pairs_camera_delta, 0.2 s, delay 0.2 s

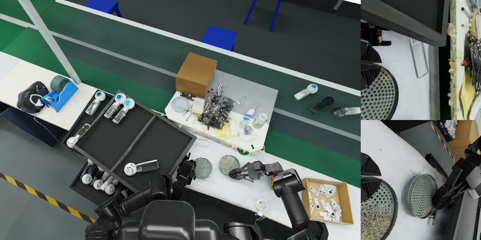R 275 297 1178, -85 26 46, -3 -89 45, 4. L 68 239 1212, 36 -38 85, 89 40 -20, 4. Camera 1228, 0 -45 -89

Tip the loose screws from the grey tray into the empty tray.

R: position x=-27 y=-8 z=-62 rotation rx=-9.7 ry=+2.1 rz=+5.4 grip=-4 | L: position x=+3 y=-33 z=-36 rotation rx=+0.6 ry=+9.0 rz=+16.1 grip=-4
